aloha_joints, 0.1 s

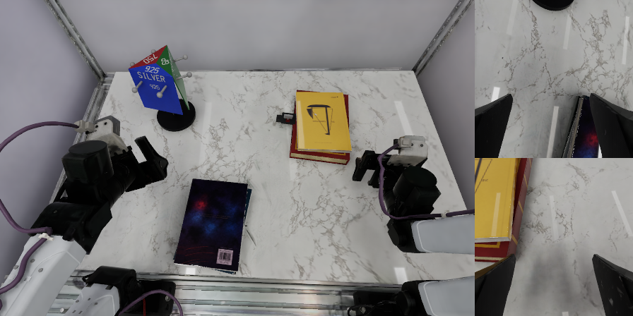R joints 3 90 12 62 8 2, 352 -303 60, 96 -8 -28, -8 -100 0, 88. L joints -4 47 32 -18 -2 -20, 279 282 150, 83 -2 -56, 16 -95 28, 88. Camera -3 24 704, 48 7 -87, 5 -100 -5
[-0.068, 0.828, 0.558, -0.322, -0.040, -0.351, 1.00, 0.060, 1.577, 0.205, 1.082, 0.147, 0.038, 1.00]

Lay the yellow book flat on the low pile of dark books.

[-0.133, 0.888, 0.569, -0.232, -0.061, -0.339, 0.89, 0.001, 1.528, 0.254, 0.961, 0.037, 0.076, 1.00]
